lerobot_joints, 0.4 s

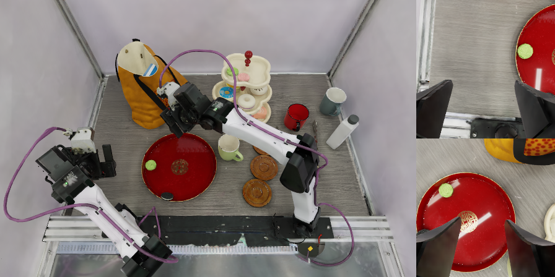R joints 55 113 110 -38 1 1, 305 132 232, 45 61 -65, 80 -59 -1, 57. L joints 49 38 52 -63 32 32, 162 379 213, 76 6 -65, 9 -100 1, 82. Camera -176 13 961, 50 2 -87, 1 -100 -2
{"right_j1.pos": 54.8, "right_j2.pos": 113.0, "right_j3.pos": 110.5, "right_j4.pos": -38.1, "right_j5.pos": 1.3, "right_j6.pos": 1.2, "right_grip.pos": 66, "left_j1.pos": 49.2, "left_j2.pos": 38.2, "left_j3.pos": 52.0, "left_j4.pos": -63.3, "left_j5.pos": 32.3, "left_j6.pos": 31.9, "left_grip.pos": 95}

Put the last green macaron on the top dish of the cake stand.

{"right_j1.pos": 63.3, "right_j2.pos": 134.4, "right_j3.pos": 127.2, "right_j4.pos": -38.5, "right_j5.pos": -6.2, "right_j6.pos": -7.5, "right_grip.pos": 67, "left_j1.pos": 49.2, "left_j2.pos": 38.2, "left_j3.pos": 52.0, "left_j4.pos": -63.3, "left_j5.pos": 32.3, "left_j6.pos": 31.9, "left_grip.pos": 96}
